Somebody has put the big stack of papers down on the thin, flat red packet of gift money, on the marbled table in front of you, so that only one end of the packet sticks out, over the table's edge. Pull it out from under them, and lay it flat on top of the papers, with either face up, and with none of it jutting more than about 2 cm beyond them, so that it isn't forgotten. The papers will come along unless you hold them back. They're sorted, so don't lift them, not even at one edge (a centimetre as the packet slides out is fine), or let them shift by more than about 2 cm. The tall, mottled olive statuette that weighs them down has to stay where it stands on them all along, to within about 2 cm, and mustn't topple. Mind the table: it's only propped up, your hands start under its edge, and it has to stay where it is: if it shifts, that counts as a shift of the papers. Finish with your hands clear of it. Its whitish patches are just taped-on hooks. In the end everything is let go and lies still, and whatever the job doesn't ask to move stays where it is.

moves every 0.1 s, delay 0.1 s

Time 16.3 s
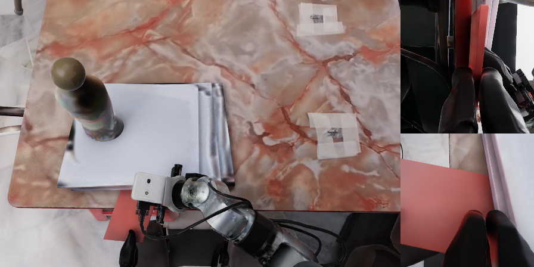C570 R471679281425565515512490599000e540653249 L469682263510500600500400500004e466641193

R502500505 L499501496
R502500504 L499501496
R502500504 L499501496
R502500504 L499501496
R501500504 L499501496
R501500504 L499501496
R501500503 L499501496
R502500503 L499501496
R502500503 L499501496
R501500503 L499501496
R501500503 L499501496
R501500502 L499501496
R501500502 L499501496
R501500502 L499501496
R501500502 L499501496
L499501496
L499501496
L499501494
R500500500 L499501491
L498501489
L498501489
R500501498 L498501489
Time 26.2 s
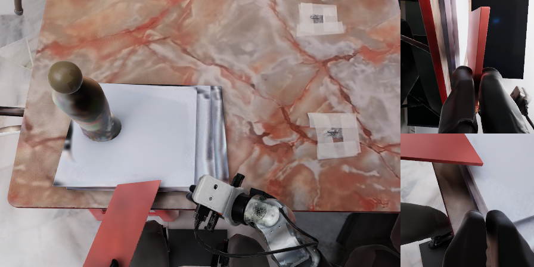C570 R497669281426556537539490592000e556652231 L465666250519511598506401510004e461620182

R513497503500505501540 L501496519501502500497
R514497502500505501540 L501496520501503500497
R514498501500505502540 L501496520
R514497502501505502540 L502495520501502500497
R514497502501505502532 L502495520501502500497
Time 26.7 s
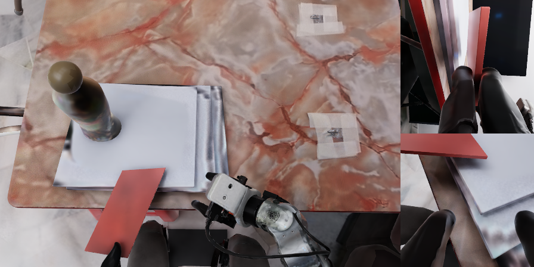C570 R502667282428554544546491588051e557651226 L466666257522512597508401511004e459623183

R514497502501505502517 L502495521501503500497
R513498502500504501505 L502495519
R513498502500504501500 L503495519501502500497
R514498501500505502500 L504494519501502500497
R514498501500505502500 L504493520501502500497
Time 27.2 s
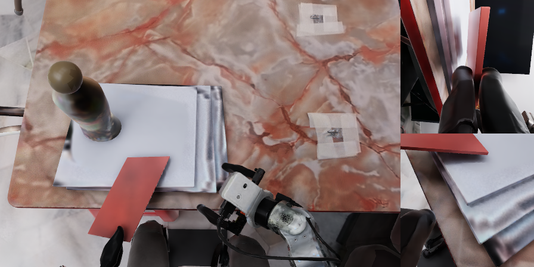C570 R508666283430551549553491585075e558650222 L466666264525514596509401512004e457627185

R514497501500505502500 L505493520500502500497
R514497502500505502500 L505493520
R514498501500505502500 L506493520501502500497
R512498501500504502500 L505494518
R513498501500504502500 L506493519501502499497
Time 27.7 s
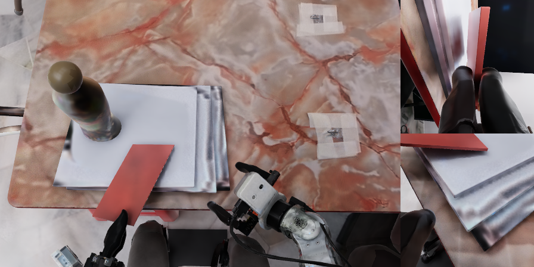C570 R513664284432548555559493580075e558650218 L468666271527516595511402514004e455631187

R513499501500505502500 L506493519
R515499501499506502500 L507492520501502499497
R514499501499505502500 L507492520
R514499501499505502500 L507492520501502500497
R514499501500505502500 L507492520
